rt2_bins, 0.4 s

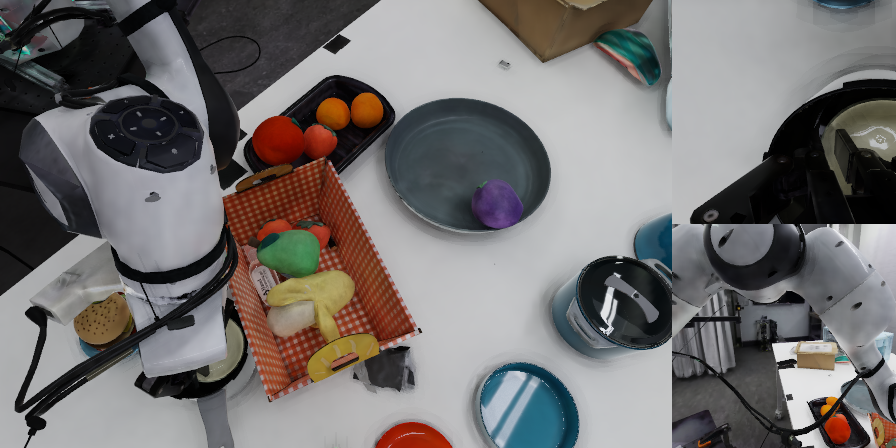R 500 -511 39, -8 -34 -94, 22 91 -34, 16. Camera 692 -549 577, -12 45 -89, 97 23 -2

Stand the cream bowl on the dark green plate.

0 128 128 128 129 129 128 255
